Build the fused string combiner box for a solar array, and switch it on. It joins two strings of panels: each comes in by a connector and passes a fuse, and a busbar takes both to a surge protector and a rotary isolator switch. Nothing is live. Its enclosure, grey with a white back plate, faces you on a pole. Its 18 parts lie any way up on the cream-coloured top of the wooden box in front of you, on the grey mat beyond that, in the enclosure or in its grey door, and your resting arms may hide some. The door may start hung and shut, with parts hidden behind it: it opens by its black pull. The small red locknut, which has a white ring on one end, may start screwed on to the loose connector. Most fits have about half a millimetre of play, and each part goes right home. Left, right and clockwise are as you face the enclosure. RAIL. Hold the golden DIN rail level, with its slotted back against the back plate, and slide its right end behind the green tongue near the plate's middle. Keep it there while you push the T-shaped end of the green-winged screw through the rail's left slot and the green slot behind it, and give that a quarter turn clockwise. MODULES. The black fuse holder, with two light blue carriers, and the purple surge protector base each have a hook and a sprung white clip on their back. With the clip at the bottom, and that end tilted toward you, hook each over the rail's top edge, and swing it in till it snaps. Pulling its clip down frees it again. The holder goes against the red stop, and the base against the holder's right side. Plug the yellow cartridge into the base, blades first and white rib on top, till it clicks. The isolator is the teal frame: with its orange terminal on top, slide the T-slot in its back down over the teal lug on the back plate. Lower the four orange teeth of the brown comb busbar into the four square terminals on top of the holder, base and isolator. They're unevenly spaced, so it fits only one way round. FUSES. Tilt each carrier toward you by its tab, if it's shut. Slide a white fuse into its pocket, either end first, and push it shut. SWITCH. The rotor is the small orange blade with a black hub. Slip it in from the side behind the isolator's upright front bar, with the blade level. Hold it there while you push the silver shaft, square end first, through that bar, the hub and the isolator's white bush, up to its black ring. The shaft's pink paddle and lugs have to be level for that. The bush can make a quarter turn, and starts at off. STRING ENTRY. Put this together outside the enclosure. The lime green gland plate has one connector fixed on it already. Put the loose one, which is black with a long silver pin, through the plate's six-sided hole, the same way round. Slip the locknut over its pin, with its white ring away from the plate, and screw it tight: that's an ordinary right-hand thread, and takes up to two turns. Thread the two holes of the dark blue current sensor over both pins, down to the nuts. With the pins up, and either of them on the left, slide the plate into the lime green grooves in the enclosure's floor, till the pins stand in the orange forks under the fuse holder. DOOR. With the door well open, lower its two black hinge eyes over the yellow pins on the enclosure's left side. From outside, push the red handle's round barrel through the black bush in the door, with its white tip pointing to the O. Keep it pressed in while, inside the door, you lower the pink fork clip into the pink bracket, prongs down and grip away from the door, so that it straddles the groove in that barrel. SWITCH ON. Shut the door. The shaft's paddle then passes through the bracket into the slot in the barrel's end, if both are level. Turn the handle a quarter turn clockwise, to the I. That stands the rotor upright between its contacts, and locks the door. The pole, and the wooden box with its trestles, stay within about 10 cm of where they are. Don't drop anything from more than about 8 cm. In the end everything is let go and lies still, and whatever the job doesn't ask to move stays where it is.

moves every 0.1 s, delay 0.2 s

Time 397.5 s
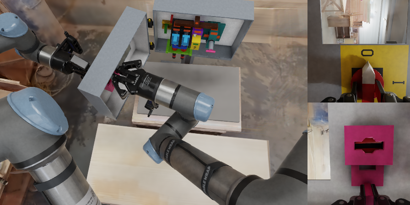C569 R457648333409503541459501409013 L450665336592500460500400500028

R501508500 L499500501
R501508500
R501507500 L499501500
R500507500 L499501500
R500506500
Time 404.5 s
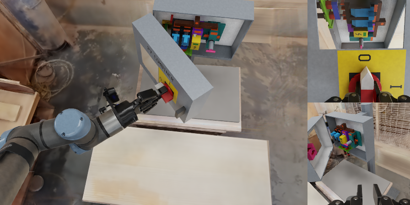C569 R615631300447550569582509557020 L505664324583500556501400499021

R506499498502499498500 L552501524500470499500
R503499499 L548501526500472500500
L546501528500473500500
L541501528500475500500
L537501528500476500500
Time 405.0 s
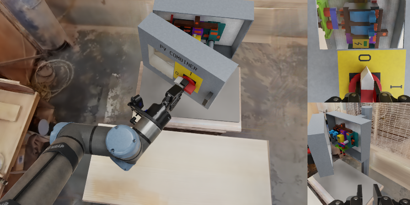C569 R620630298448548571581500559020 L523664332558499581500400499021

L532501527500479500500
L529501526500481500500
L524501523500483500500
L520501520500486500500
L515502516500489500500
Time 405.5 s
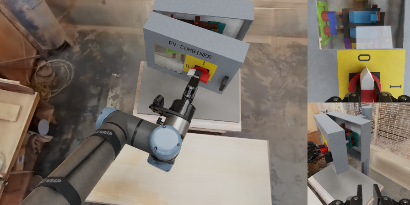C569 R620630298448548571581501559020 L533664340538499592500400499021

L512502512500492500500
L508502508500495500500
L505502505
L503501503
L502501502
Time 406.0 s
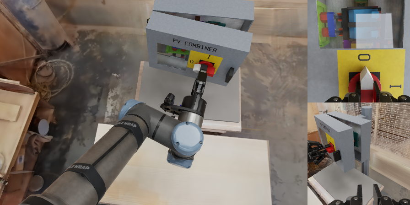C569 R620630298448548571581501559020 L536664344529499596500400499021

L502501501
hold
hold
hold
hold
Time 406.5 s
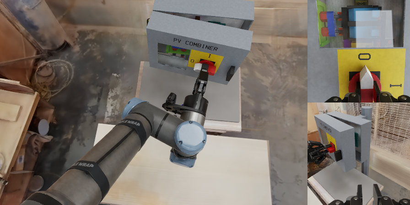C569 R620630299448548571581501559020 L537664345528499596500400499021

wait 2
L500500499
L501501499499499500500
L503501499
L504500499
L504499499
L503500500
L502500500500499500479
L502500501500499500479
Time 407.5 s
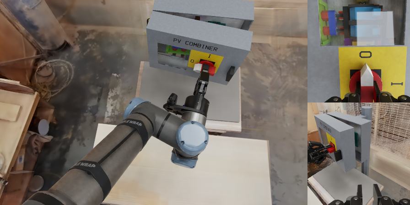C569 R620630298448548571581501559020 L538665344528500596501400500021

L501500501500499500479
hold
L501500500500500500483
L500499500500500500483
L500499500500500500483
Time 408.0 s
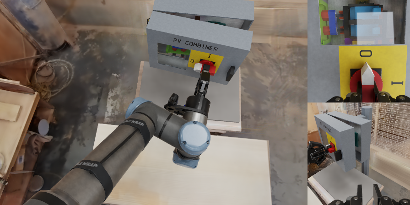C569 R620630298448548571581501559020 L538665344527500596501400500017

hold
L500500500
L501500501
L501500502500499500490
L502500503
L502500503500498500490
L503500503
L502500503
L502500503500498500490
L502500503
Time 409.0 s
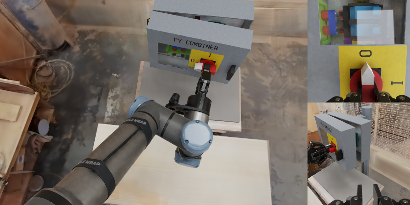C569 R620630298448548571581501559020 L539665345526500597501400500017

L502500503500498500490
L502500503
L502500503500498500490
L502500503
L503500503500498500490
